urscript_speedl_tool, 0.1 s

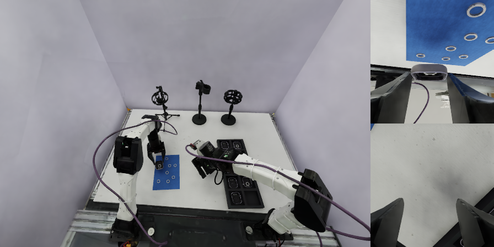R 81 725 331, -33 86 40, 78 0 63, 63. L -173 768 396, 7 93 -35, 97 2 25, 43. Camera 832, -2 75 66, 100 3 0

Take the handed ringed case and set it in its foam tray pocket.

speedl(in_tool([0.051, -0.071, 0.050, 0.02, 0.00, -0.06]), a=5) # right
rq_move(70) # right
speedl(in_tool([-0.096, 0.222, 0.017, -0.39, -0.02, -1.12]), a=5) # left
rq_move(255) # left
